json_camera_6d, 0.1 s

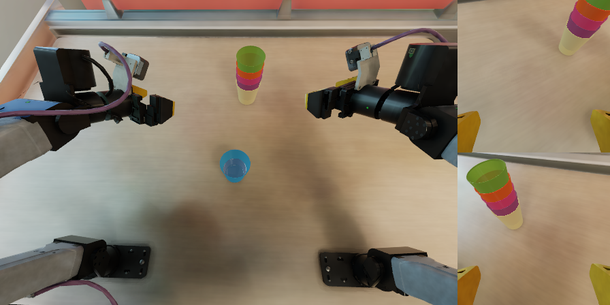R 228 -146 466, -45 -44 78, 88 -37 31, 93. L -180 -135 492, 53 -33 78, 83 40 -39, 93. Camera 553, -2 -41 -91
{"right": {"position": [0.228, -0.146, 0.466], "rotation": [-0.150, -0.821, -0.550, 0.879, -0.366, 0.306], "gripper": 0.093}, "left": {"position": [-0.180, -0.135, 0.492], "rotation": [0.179, -0.855, -0.486, 0.832, 0.395, -0.390], "gripper": 0.093}}

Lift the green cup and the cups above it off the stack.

{"right": {"position": [0.168, -0.198, 0.480], "rotation": [-0.094, -0.596, -0.797, 0.761, -0.560, 0.329], "gripper": 0.093}, "left": {"position": [-0.108, -0.183, 0.511], "rotation": [0.118, -0.662, -0.740, 0.677, 0.599, -0.428], "gripper": 0.093}}
